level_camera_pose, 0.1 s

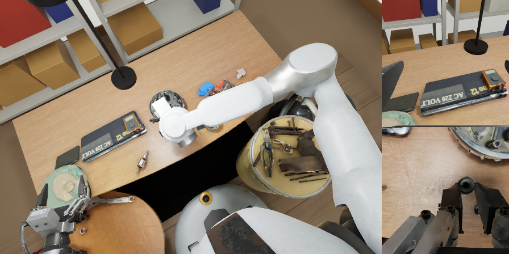R -95 797 234, -17 95 24, 81 0 58, 17. L -363 589 23, -22 28 93, 97 -1 23, 98. Camera 1049, -1 96 29, 100 1 0
R476699308483595524581500558017 L409647256478528593597499523098

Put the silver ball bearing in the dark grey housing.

R475695322482595525582500557000
